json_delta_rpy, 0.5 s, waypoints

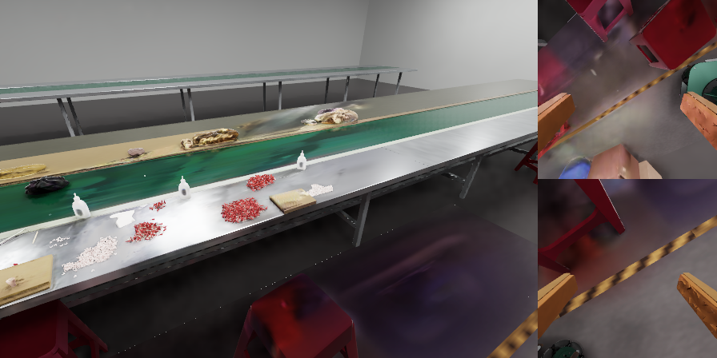R 489 -421 -325, 48 -1 -88, -4 -100 -1, 72. L 366 699 116, 1 0 -100, -11 -99 0, 72. Base. Head 0 29. Camera 220 -1 554, 88 -1 -48, 0 -100 0

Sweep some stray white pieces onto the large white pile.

{"right": {"rotation": {"roll": 0.0, "pitch": 0.0, "yaw": -0.1}}, "left": {"position": {"x": -0.1, "y": 0.0, "z": -0.1}, "rotation": {"roll": 0.1, "pitch": -0.1, "yaw": 0.1}, "grip": 0.99}, "base": {"forward": 23.9, "left": -2.0, "turn_left": -2.5}}
